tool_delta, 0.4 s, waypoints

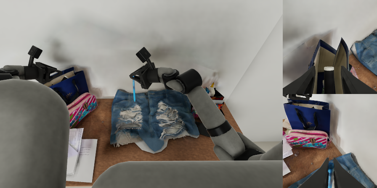R -39 370 476, -83 36 43, 47 0 89, 6. L -407 399 550, 51 46 73, 82 1 -58, 38. Base. Camera 687, 0 71 70, 100 0 0

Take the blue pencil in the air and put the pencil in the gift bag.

R500500500500500500494 L516517503498502503503 B500500500
